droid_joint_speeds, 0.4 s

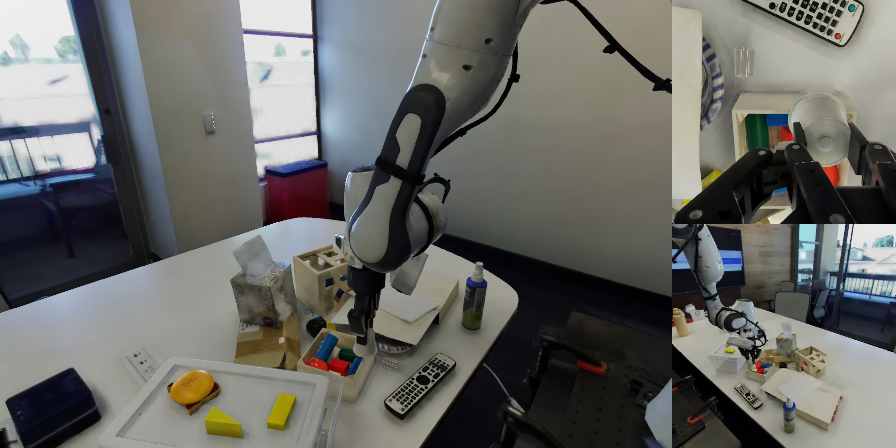R joints 4 33 -1 -133 5 167 -20, 505 25 142, 1 1 -100, -28 96 1, 33. Camera 149 530 629, 60 -71 -37, -77 -63 -3

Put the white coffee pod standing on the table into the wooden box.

[0.04, 0.12, 0.00, 0.16, 0.00, -0.04, 0.05, 1.00]
